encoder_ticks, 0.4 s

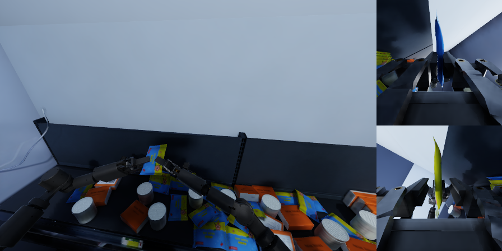R joints -74 89 52 -101 60 23 19, 519 109 277, 53 84 12, 45 -15 -88, 41. L joints -107 -69 102 -91 -124 66 16, 532 169 274, 16 -95 25, -45 15 88, 8. Torso joints 284. Base. Camera 107 -1 653, 90 -1 -44, 0 -100 1
1210,3057,2643,899,2730,2305,2263,41,827,1259,3207,1015,639,2803,2234,8,284,0,0,2048

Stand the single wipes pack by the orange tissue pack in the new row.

1210,3061,2643,898,2724,2308,2263,31,827,1259,3207,1015,639,2803,2234,2,284,0,0,2048
